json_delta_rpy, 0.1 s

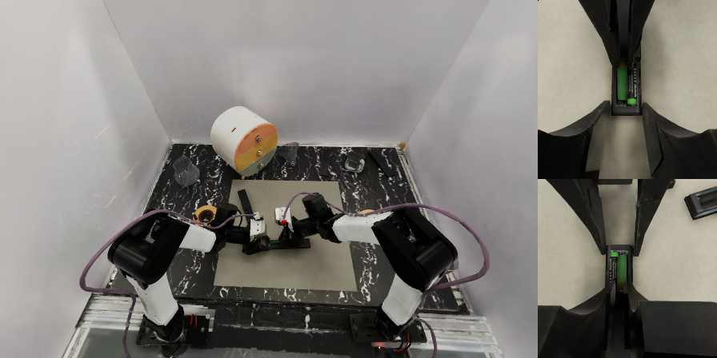R 264 -13 39, -1 86 -51, 100 1 0, 9. L 259 37 22, 2 -91 -41, -100 -2 -1, 33. Camera -81 8 817, 62 2 -78, -1 -100 -3

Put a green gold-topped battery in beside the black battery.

{"right": {"position": {"x": -1.2, "y": 0.1, "z": -1.2}, "grip": 0.00}, "left": {"grip": 0.20}}
